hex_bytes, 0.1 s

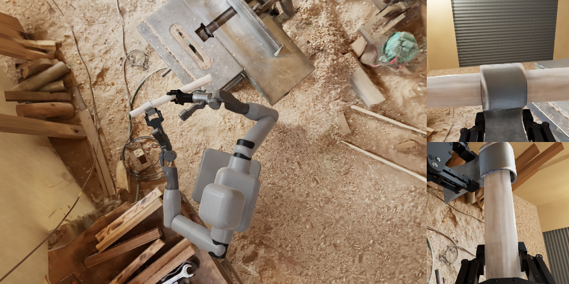R -213 1259 314, -92 37 15, -25 -82 52, 39. L -321 1293 246, -39 -9 92, 92 -3 39, 46. Camera 1514, 0 100 7, 100 0 0

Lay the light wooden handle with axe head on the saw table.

800800800800800800FFF7F48177FD8047FD7F5FB9
